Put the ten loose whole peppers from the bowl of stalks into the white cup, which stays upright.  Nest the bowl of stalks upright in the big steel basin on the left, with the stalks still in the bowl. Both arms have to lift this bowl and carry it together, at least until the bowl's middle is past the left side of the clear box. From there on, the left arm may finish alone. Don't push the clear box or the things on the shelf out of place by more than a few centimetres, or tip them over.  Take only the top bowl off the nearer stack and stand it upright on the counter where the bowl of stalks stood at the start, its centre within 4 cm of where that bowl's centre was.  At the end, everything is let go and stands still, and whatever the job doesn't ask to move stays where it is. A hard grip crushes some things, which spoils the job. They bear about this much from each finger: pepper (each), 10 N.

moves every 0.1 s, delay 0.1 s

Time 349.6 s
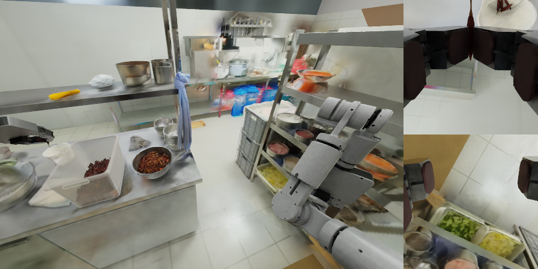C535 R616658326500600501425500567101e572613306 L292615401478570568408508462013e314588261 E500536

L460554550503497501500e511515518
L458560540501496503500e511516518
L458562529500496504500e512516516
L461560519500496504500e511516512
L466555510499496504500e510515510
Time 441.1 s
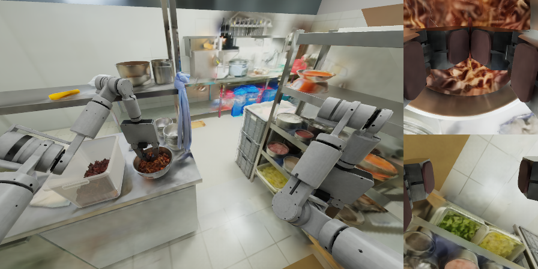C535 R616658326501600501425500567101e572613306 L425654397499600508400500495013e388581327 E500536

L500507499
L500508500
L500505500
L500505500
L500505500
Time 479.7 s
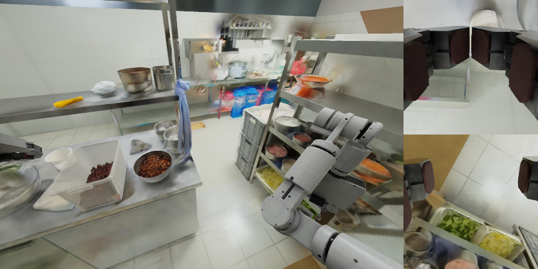C535 R612665328500600501425499566101e556608302 L296616370473575560409500458015e307586247 E500536

Re499502508
R500496499e499499509 L500498498
R500495499e499498511 L500496498e502509514
R500495500e499500512 L500497499e502511517
R500498501e499502510 L501498501e502512515
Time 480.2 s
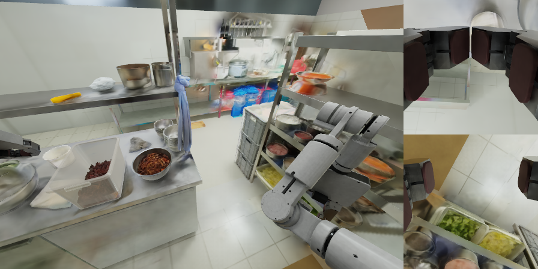C535 R617657327500600501426499567101e560602303 L302609372474576560408500460014e311582252 E500536

Re500501507 L500498500
R499496500e500498505 L500496500
R500493499e500496506 L500494499
R500494499e500496508 L500494499e503506514
R500496500e499498508 L500496499e504509516
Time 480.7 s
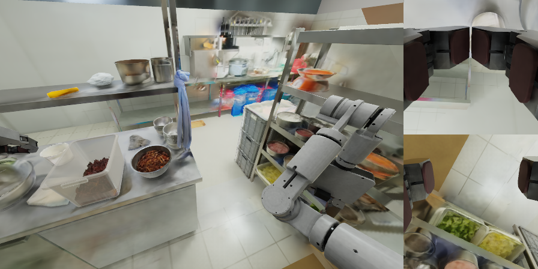C535 R616654328500600501425499566101e560600306 L301605371474576560409500459014e311581254 E500536

R500498501e500500506 L501498501e504510514
R500498500e500499503
R500495499e500497504 L502500499
R500494499e500496505 L501496500e504505514
R500496500e500497506 L501495501e504507517
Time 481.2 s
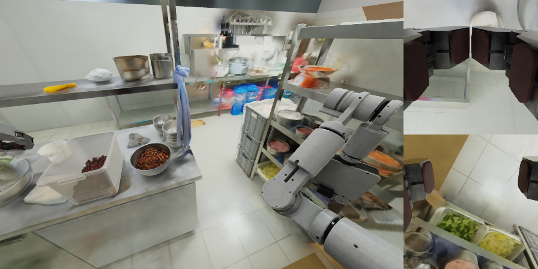C535 R614649322500600501426499567101e559595302 L299599366473575560409500459014e309579252 E500536

R500498500e499499506 L505504501
L505506500
Re499500506 L503502500e500505510
Re499501505 L503501501e500504510
Re499501505 L505504501
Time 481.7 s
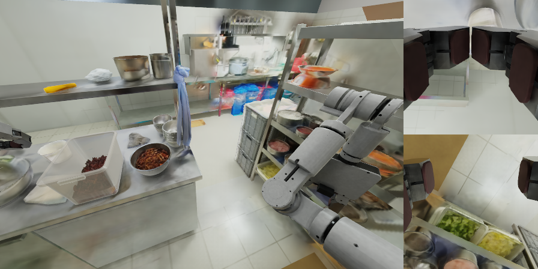C535 R614648322500600501425499567101e559594303 L298598366472575560409499459015e311580255 E500536

Re499500505 L504502501
Re499500505 L502501501
Re499501505 L502501500
Re499501505
Re499500505
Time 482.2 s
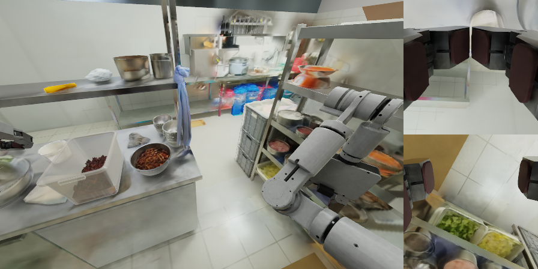C535 R614648322500600501425499567101e559594303 L300599366473575560409500460015e311581256 E500536

Re499500505
Re499500505
Re499500505
Le495492493
Le492484482
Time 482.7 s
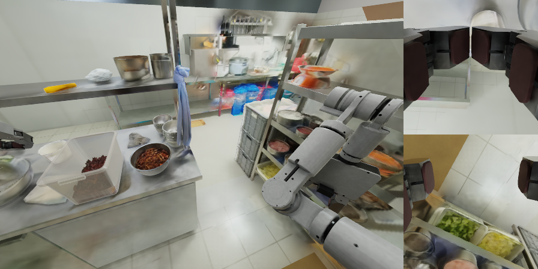C535 R614648322500600501425499567101e559594303 L300599366474576560408500460015e311580255 E500536

L497496500e494482480
Re498494488 L502495501e497483479
R499498499 L503495501e499482479
L503500500e500481478
R500503500 L503501500e500479477
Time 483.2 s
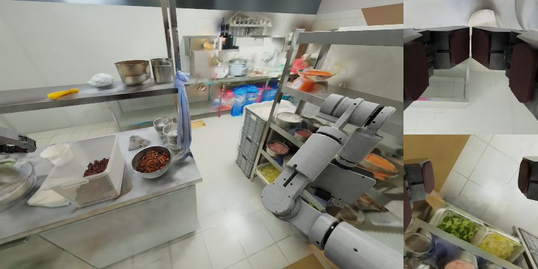C535 R615656326500600500425499566101e560602305 L300608371472575560409499459015e311583253 E500536

R500505500 L503502499e500477476
R500507499 L504502498e500476476
R499508499e499500484 L502498502e500482483
R499509499 L501495505e500490490
R500509500 L501493507
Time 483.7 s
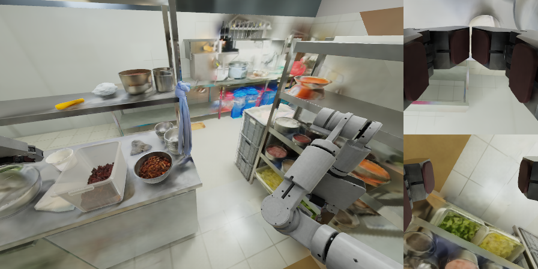C535 R611667328500600500425500567101e555610303 L296621373473577558408499460015e306587249 E500536

R500510501 L501499505
R500508500 L500501502
R500505500 L500502501
R499503501
R500502500
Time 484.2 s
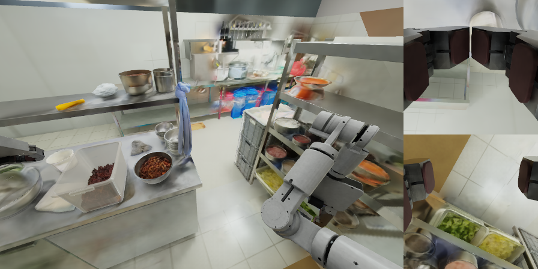C535 R611669328500600500426500567101e555612302 L296621374473576560408499460015e306588249 E500536

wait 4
Re500501502
Re499502504
Re499502506
Re499503507 Le501511511
Re499504509 Le501514513
R499501502e499505508
